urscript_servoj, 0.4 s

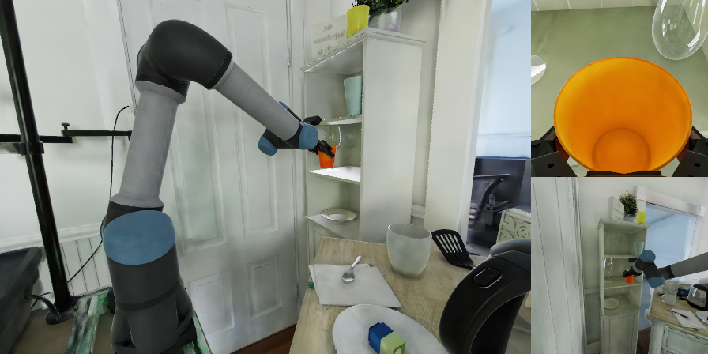R joints -171 -72 102 -169 -105 13, 698 175 347, 76 -15 -63, -20 -98 0, 68. Camera 7 -458 434, 51 84 -18, 85 -53 -4
servoj([-2.9909, -1.2575, 1.7799, -2.9531, -1.8396, 0.2230])
rq_move(52)

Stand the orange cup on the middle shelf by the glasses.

servoj([-3.0020, -1.1922, 1.7156, -2.9555, -1.8154, 0.2096])
rq_move(172)
